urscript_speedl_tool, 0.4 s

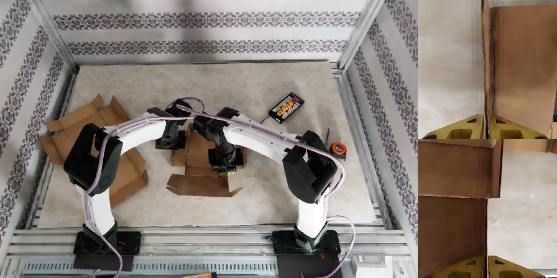R 43 869 381, 6 99 -12, 100 -6 5, 1. L -146 922 511, -6 96 26, 100 7 -4, 1. Camera 966, -1 87 50, 100 2 0

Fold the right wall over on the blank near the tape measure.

speedl(in_tool([-0.033, -0.003, 0.012, -0.03, 0.57, 0.04]), a=5) # right
rq_move(255) # right
speedl(in_tool([0.000, 0.000, 0.000, 0.00, 0.00, 0.00]), a=5) # left
rq_move(255) # left
